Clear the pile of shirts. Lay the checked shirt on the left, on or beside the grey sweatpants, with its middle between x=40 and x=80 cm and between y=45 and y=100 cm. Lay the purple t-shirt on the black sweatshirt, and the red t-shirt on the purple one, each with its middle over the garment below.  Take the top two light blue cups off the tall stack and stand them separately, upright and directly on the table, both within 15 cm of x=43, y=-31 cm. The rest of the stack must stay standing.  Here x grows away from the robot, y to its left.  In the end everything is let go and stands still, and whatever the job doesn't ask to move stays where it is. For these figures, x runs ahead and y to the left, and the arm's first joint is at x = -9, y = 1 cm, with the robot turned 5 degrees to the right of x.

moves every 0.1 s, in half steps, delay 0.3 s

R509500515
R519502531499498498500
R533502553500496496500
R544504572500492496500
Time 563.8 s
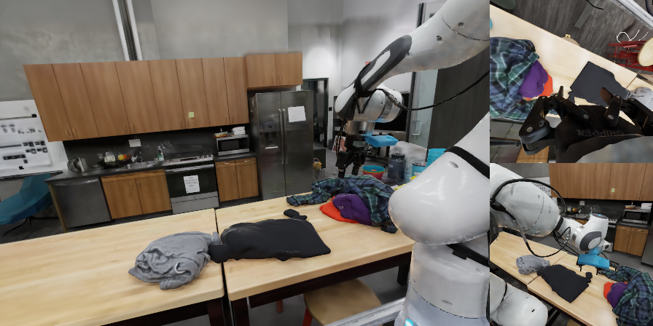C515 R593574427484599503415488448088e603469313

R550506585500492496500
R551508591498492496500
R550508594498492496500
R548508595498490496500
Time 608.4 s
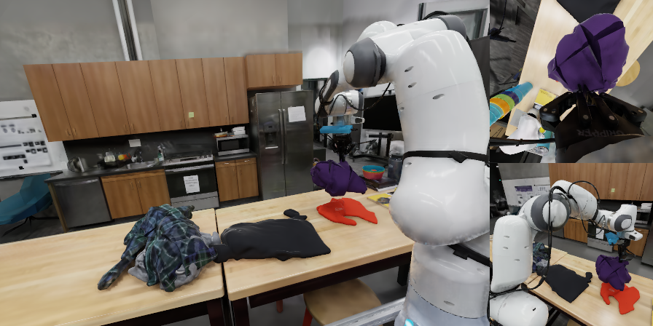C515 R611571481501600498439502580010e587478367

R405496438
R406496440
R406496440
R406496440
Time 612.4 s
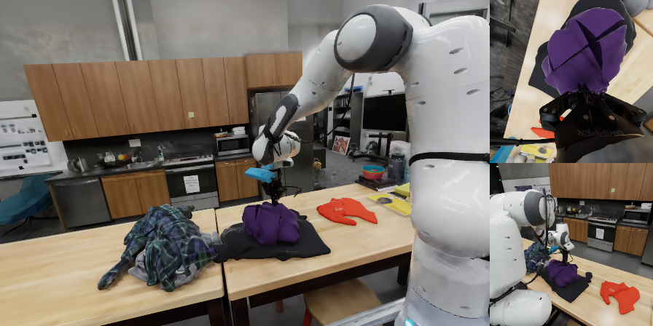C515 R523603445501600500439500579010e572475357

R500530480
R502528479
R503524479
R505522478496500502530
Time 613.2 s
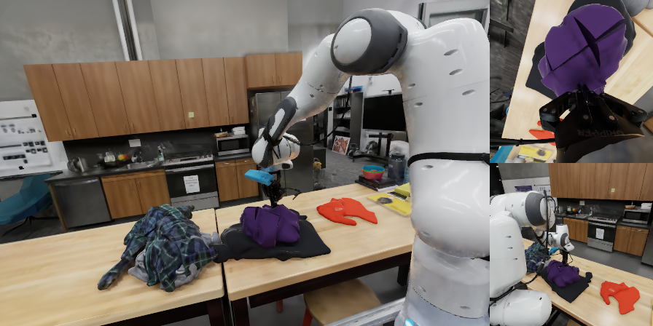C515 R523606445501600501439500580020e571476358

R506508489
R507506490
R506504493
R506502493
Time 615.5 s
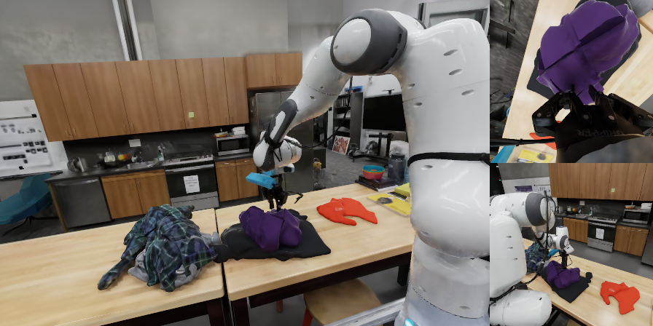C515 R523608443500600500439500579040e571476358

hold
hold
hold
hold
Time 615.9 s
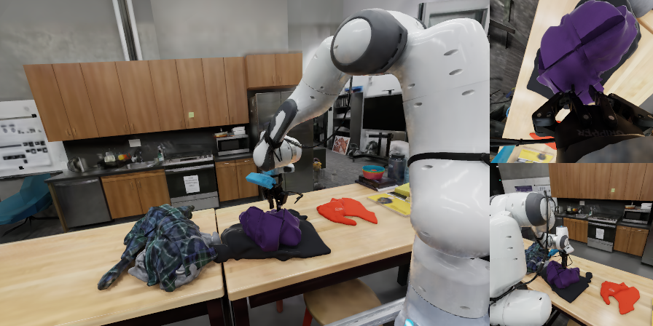C515 R523608443500600500439500579040e571476358

hold
hold
hold
R500480500
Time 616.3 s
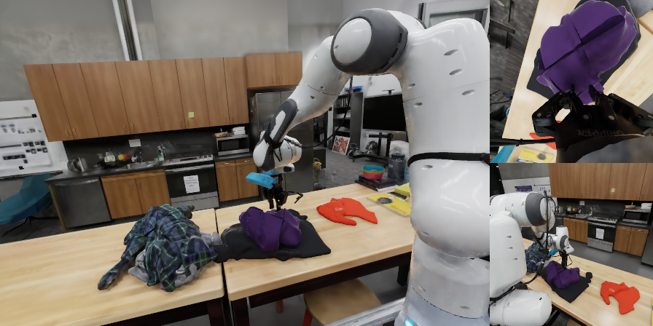C515 R523608443500600500439500579040e571476358

R500460500
R502416499
R505378497
R526364508500496500500
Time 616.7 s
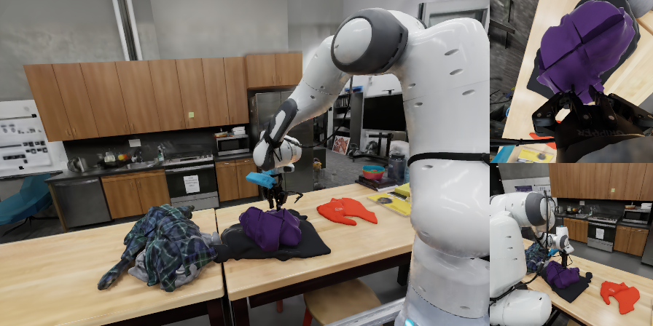C515 R523607443499600500439499579040e572475356

R547364516500494500500
R573402526499486498500
R589440530499480498500
R593476534498476496500
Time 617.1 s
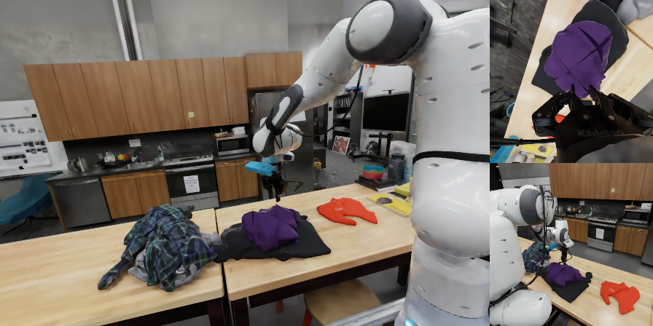C515 R524591443498600501437499578040e577472351

R593498534497476497500
R592508532497476497500
R589510531497476497500
R588510534498476496500
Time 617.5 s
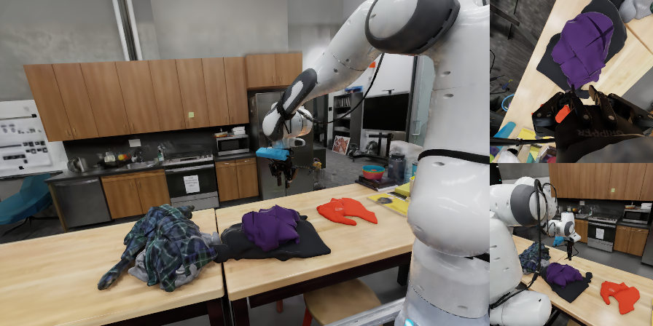C515 R538583448498600501429498571040e583470347

R587510535499476498500
R586512538499476498500
R586514542499476498500
R585514545500476500500
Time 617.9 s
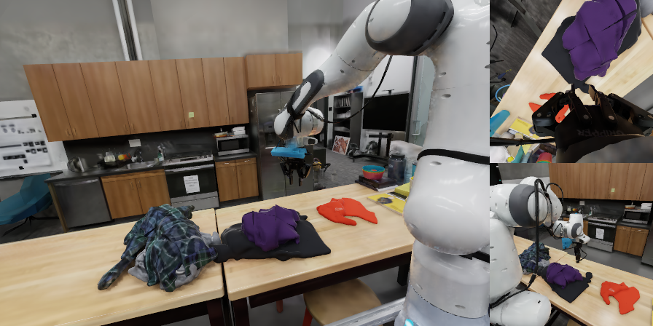C515 R550584452499600500422499563040e585470348

R584514547500476500500
R582514553501478502496
R580514558501478502500
R581514560503478501500
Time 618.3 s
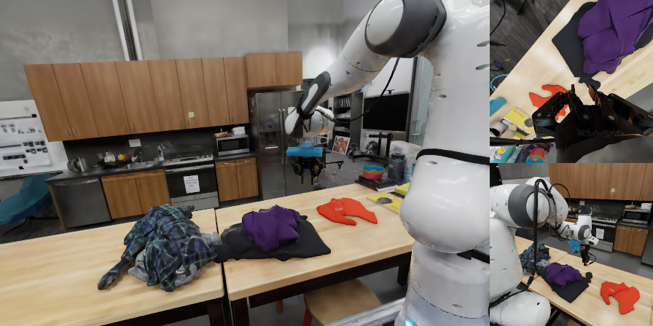C515 R566586455500600499414501550040e586470350

R581514562503478501500
R581514562503478501500
R581512562503478501500
R582512563502478499500
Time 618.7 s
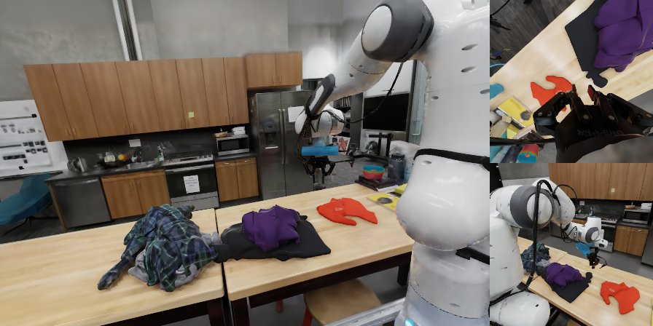C515 R578588459500600499409500541035e587471352

R584512563502476499500
R585514564502476499500
R587514563500476500500
R587514563500478500500
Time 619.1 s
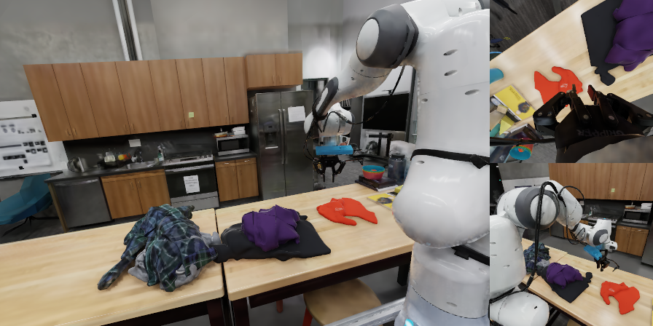C515 R593589465500600499404500528035e588473358

R586514562500478500500
R587514559500478500500
R581512557500478500500
R559510547498484501500
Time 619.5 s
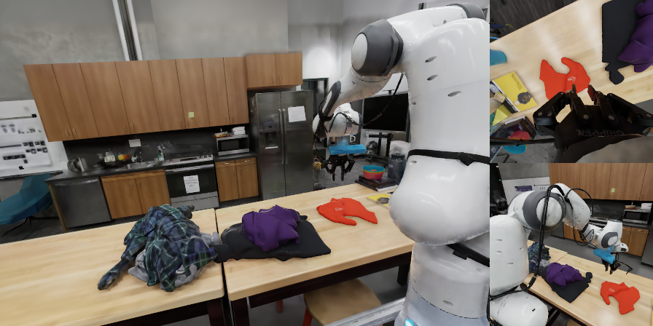C515 R607591470500600500401500516035e589476364

R549508544497486499495
R541506541497486499495
R538506540498488501500
R535504537498490501500
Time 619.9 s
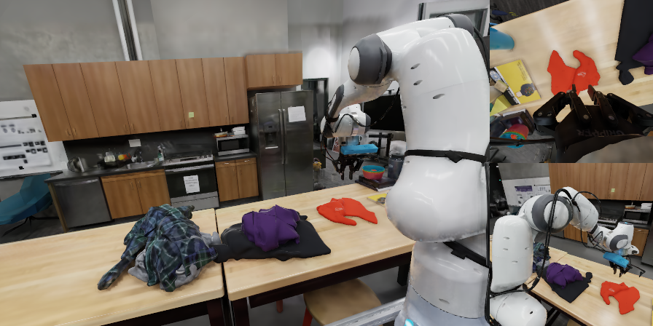C515 R618593475500600500400500507034e590479369

R526504532498492501500
R520504528498494501500
R514502526498494501500
R514502526498494501500
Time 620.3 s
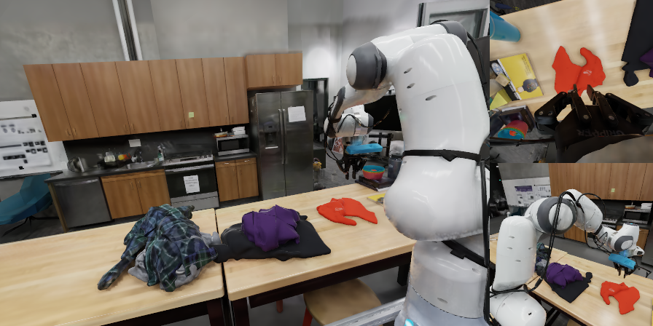C515 R624594477501600500400500501030e591480372

R514502526499494503500
R514502526497494503500
R514504526
R509502524
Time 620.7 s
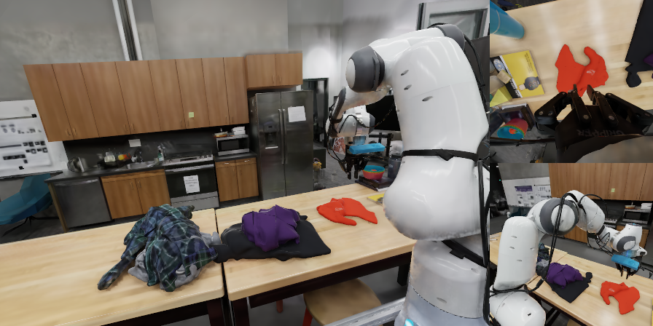C515 R627594478501600500400501498030e592482374

R502502523
R497502521
R494502520
R495502518
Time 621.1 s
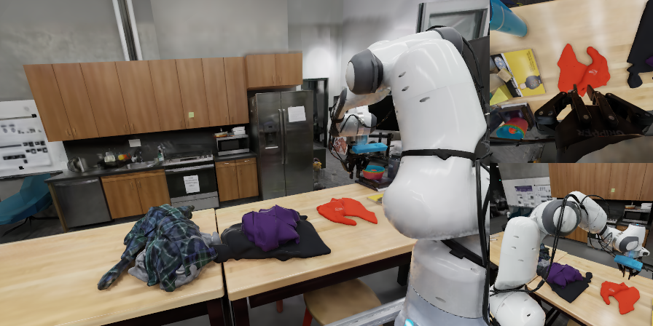C515 R629594479500600499400500496030e593483376

R497502517
R499502512
R501502506
hold
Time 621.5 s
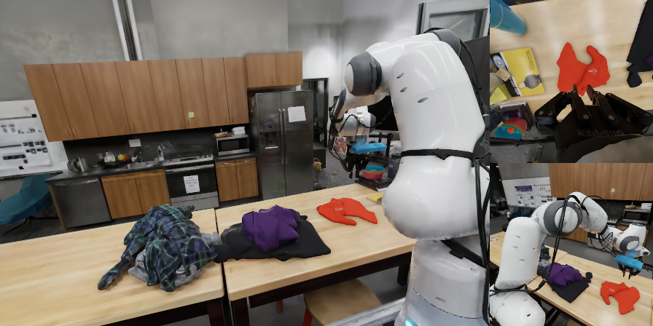C515 R629594481499600499400499496030e592484377

hold
R501498497
R500496496
R498498496
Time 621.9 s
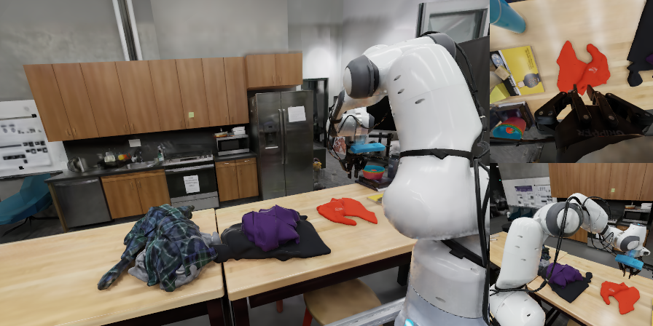C515 R629595482499600499400499496030e592485378

R498498496
R498498496
R498498496
R498498496
R499514498
R499532498
R500562500
R502590504
R504598509
R506608513
R507608515505500496500
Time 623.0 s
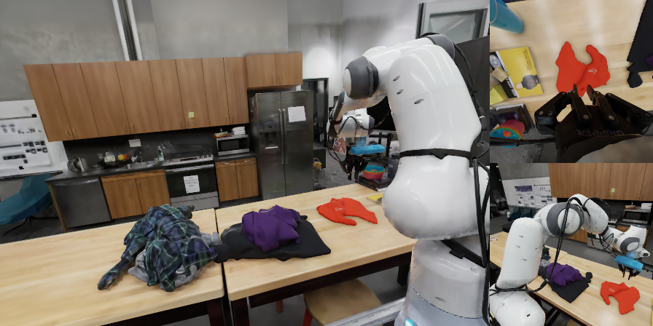C515 R628599481498600497400498496030e592486380

R507608515505500496500
R508580512505500496500
R508578512
R507576515
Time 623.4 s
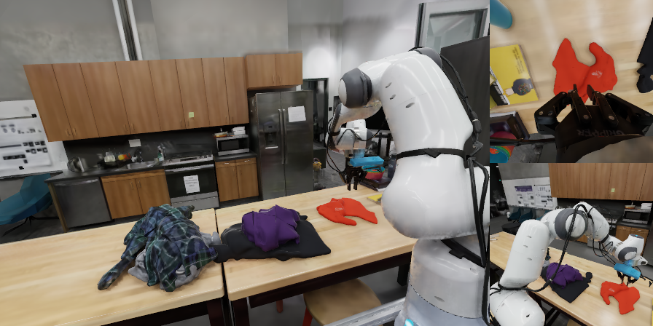C515 R628614482498600497400498496030e592491386

R508568516
R508566516
R508560518
R508544518
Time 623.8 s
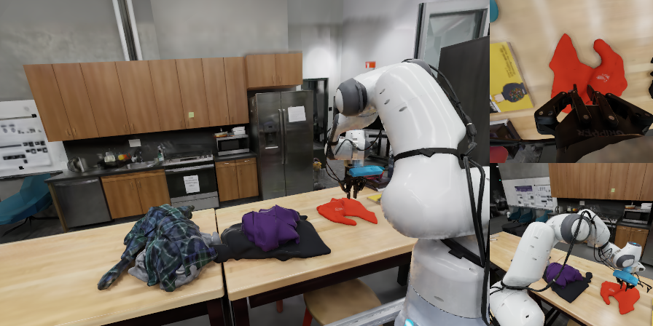C515 R628625481499600497400499496030e592496390

R508540518
R508536516
R508536516
R508532516
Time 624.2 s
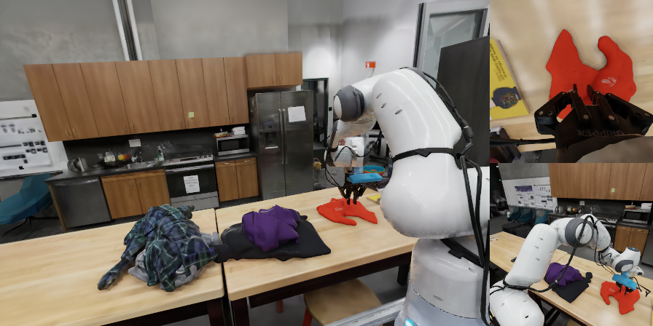C515 R628632481499600497400499496030e593500393

R508530516
R508528516
R507528515
R507530515
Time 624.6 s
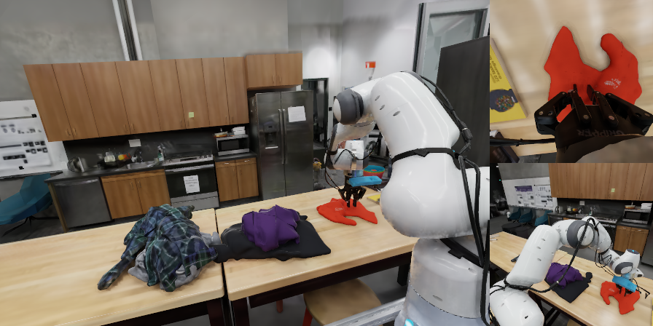C515 R628635481499600497400499496030e593502394

R507528515
R507526515
R506524513
R504522514505498497469
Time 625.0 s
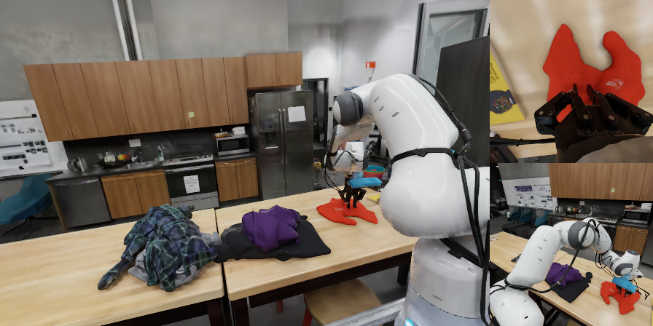C515 R628637482499600497400498496030e593503395

R504522514505498497469
R505520511504500498473
R507516506501500497483
R511514506501500497490
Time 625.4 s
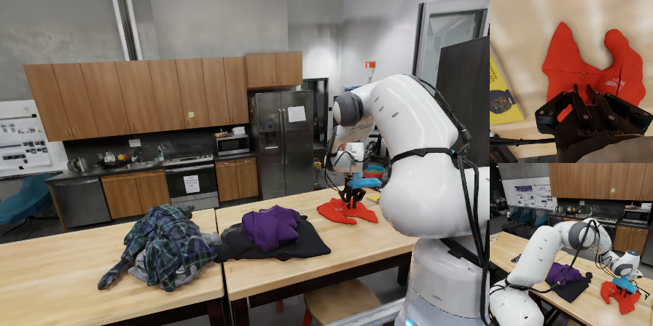C515 R628638483499600498400499496017e593503395

R511514506501500497490
R511512506501500497490
R511512506
R511510504
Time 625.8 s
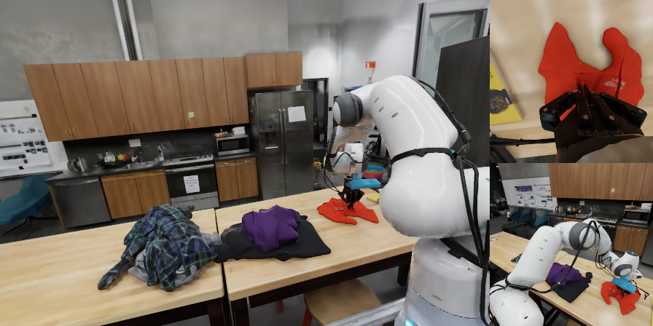C515 R627638483498600498400498496010e593504396

R511510504
R511510504
R511510504
R511510504
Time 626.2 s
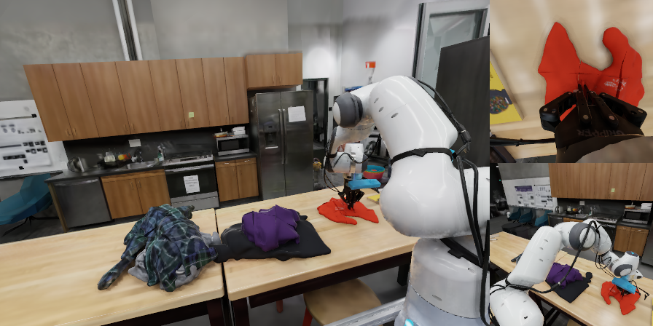C515 R628638483498600498400498496009e593504396

R511510504
R511510504
R511510504
R511510504
R511510504
R511510504
R511510504
R511510504
R511510504
R510510502
R510510502
R510492502
R510474502
R510450502
R509426500
R505388497
R501356488
R496330482
R494318477
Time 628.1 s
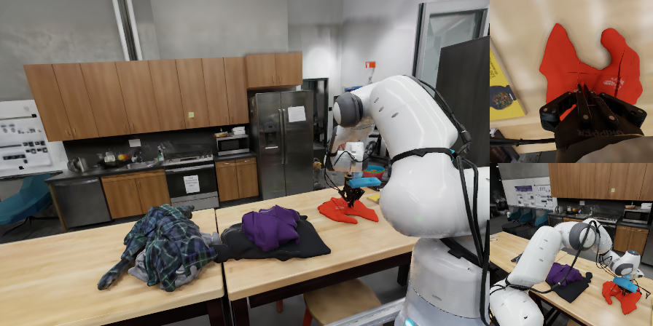C515 R629634486499600501400499496009e594502394

R489360472
R486362469495504498491
R483362464494504496491
R472350458492504497491
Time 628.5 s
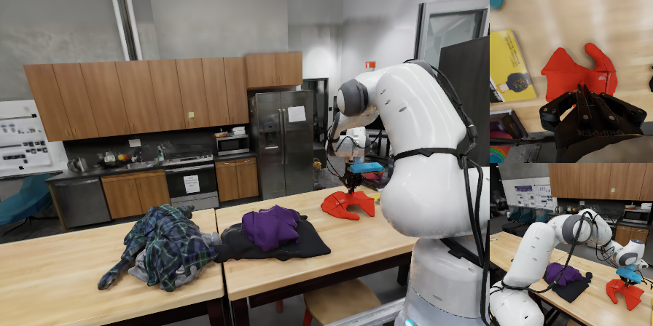C515 R630613487498600502400499494009e593494388

R458336453492504497491
R465370457495506498491
R458380451495506498491
R452388445495506498491
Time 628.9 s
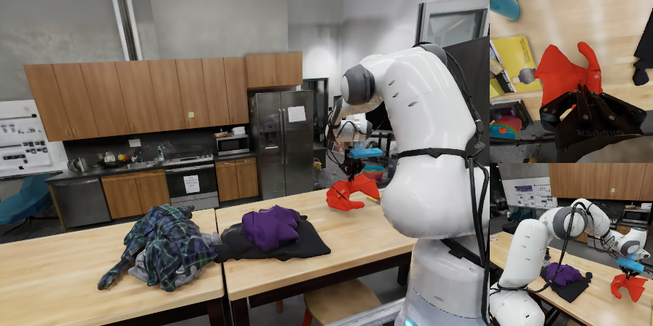C515 R627596487499600501400499493009e593487381

R453406442494506496491
R456416443494506496491
R471442447494506496491
R486464451495506498491
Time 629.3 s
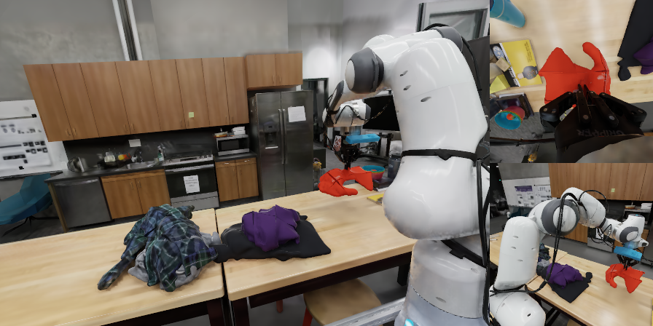C515 R621580485498600502400499493009e592481373

R497478455495506498491
R501486460494506496491
R500484462494506496491
R499482465494506496491
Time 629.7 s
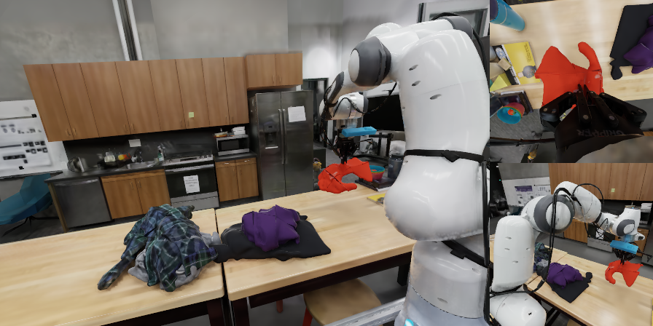C515 R617575483498600502400499493009e591479369

R496480469495504498491
R496484478
R498490486
R499498494
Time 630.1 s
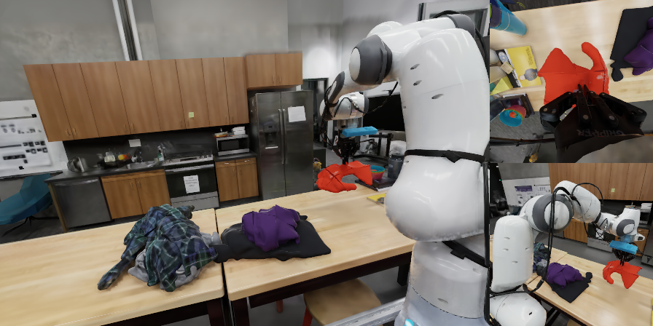C515 R618574480500600499400500495009e591478368

hold
R502506504
R501504506
R502502508
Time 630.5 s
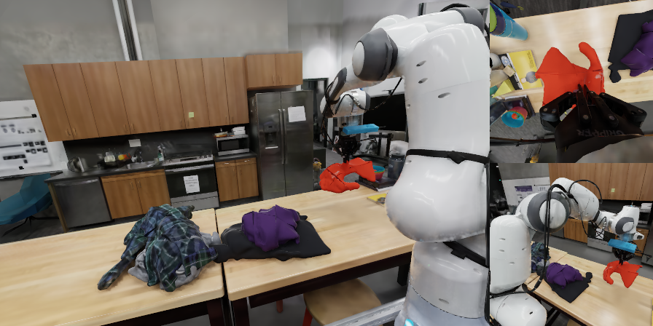C515 R617573478500600499400500496009e591476365

R502502508
R503502507
R503502507
R503502507
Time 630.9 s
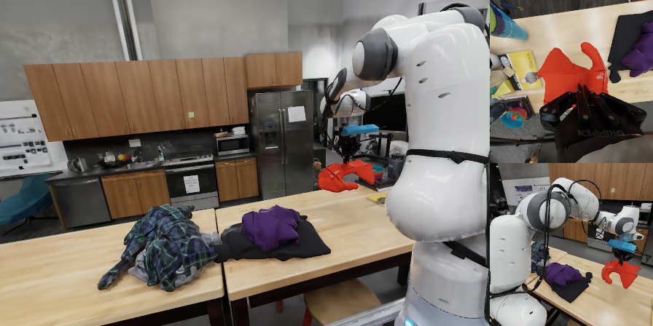C515 R617573478500600499400499495009e591476365

R503502507
R503502507
R503500507
R503500507
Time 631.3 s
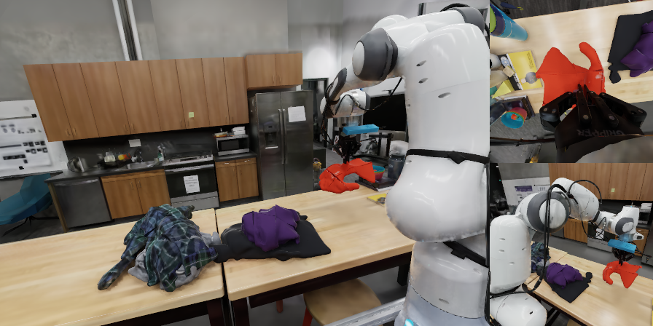C515 R617573478500600498400499495009e591476365

R503500505
R485500496
R467500486
R442500474
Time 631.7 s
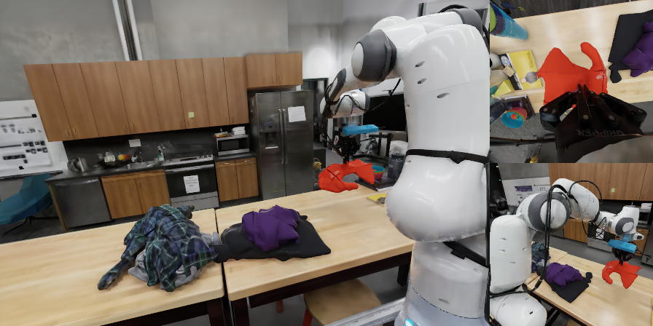C515 R617573478500600499400500495009e591477366

R421500462
R407498451
R401494442
R403492439
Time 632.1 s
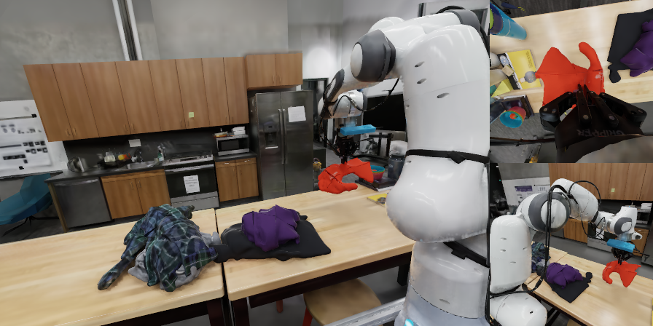C515 R613574478501600498400501495009e590476365

R407492437506502504491
R409492436506502504491
R409494436505502502491
R410494438
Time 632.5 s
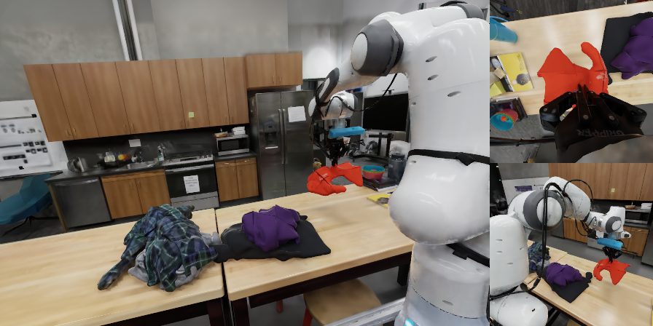C515 R600574474501600497400501495009e588474361

R408496439
R411496440
R412496439
R412496439
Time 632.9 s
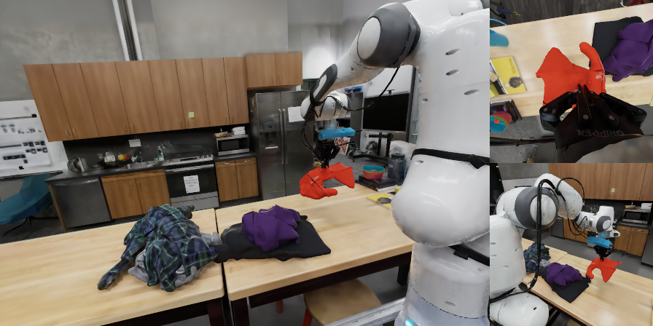C515 R585573467501600497400501496009e588472355

R413496441
R415496440
R415496440
R416496442
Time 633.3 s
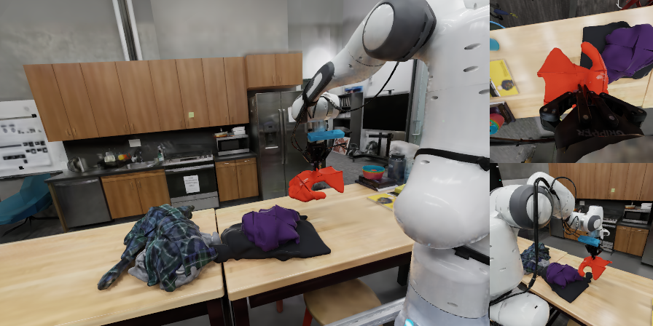C515 R572574462501600497400501496009e587470351

R416496442
R419496443
R419496443
R419496443
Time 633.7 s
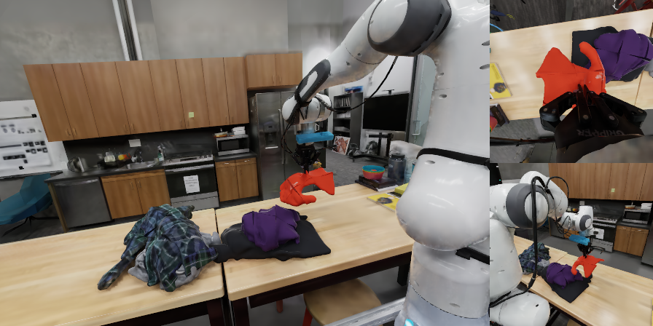C515 R559574456501600497400501496009e586470347

R419496445
R421496444
R421496444
R422500446
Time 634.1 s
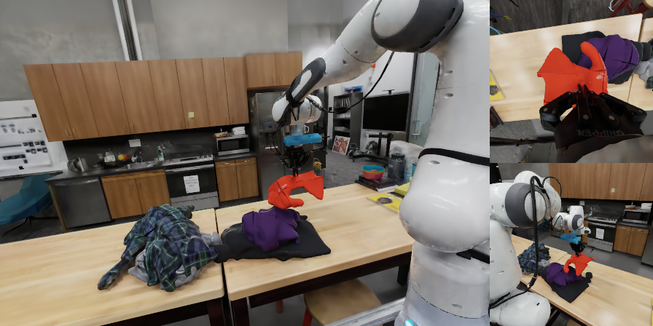C515 R545573450501600497400501496009e585469345

R422506446
R436532452
R448556458
R468560469
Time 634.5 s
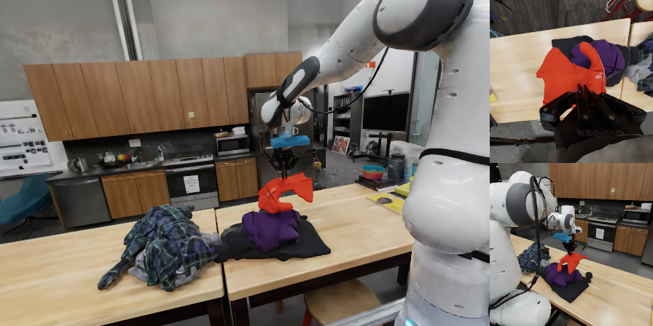C515 R532574444501600498400501496009e583469344

R484578479
R494588487
R499582489
R499582489
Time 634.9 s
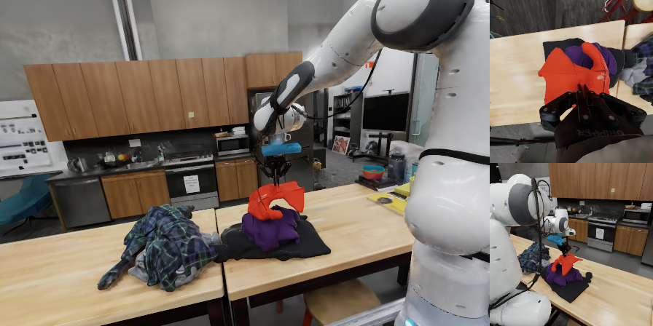C515 R525581440501600498400501496009e581470346

R500574491
R500554491
R499548489
R499542489
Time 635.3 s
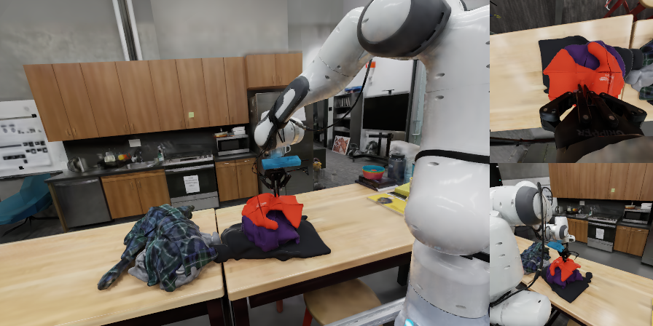C515 R525593440501600498400501495009e578471350

R499538489
R501536488
R500526487
R500524487
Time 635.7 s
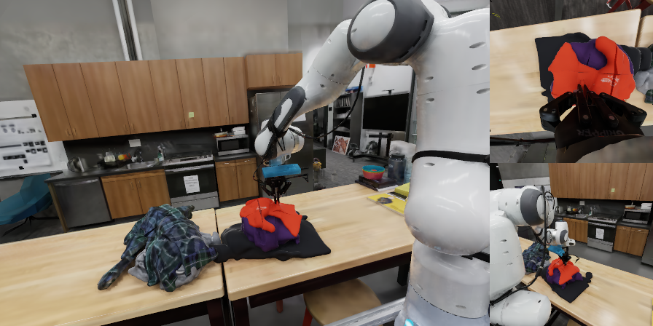C515 R525599440501600499400501495009e576473353

R500522487
R500524487
R502526486
R502528486
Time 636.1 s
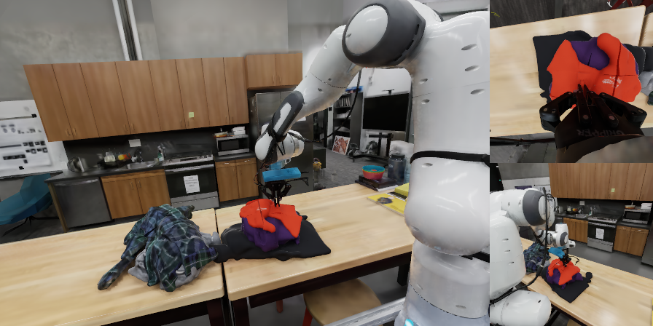C515 R525602440501600499400501495009e575473355

R501524484
R501518484
R501514484
R501512484500502504530
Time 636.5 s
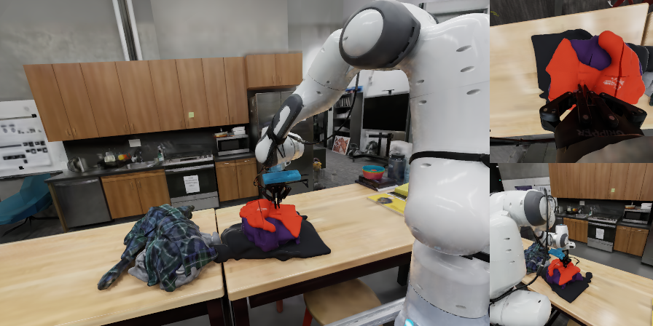C515 R525605440501600499400501495009e574474356

R501512484500502504530
R501510484499502503529
R502508486499500503520
R499502489499500503510
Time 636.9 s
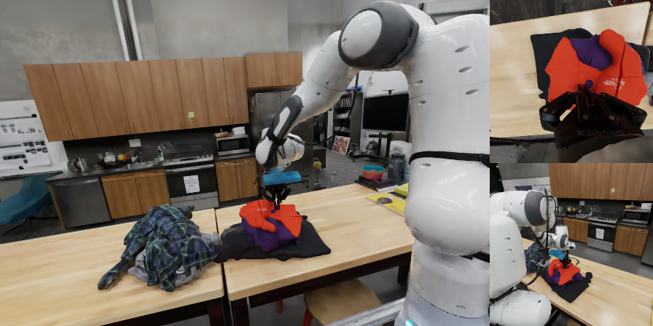C515 R525606440501600500400501495019e574474356

R497498495
R498494496
R498494496
R498494496
